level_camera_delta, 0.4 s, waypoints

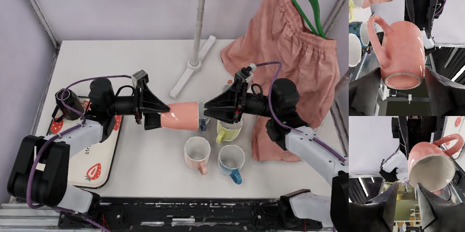R 77 666 406, -97 1 23, 1 100 -3, 34. L -43 709 408, 100 2 2, 2 -100 3, 72. Camera 948, -2 87 50, 100 3 0

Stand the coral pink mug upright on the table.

R458502498501499501499 L500497495502503499460
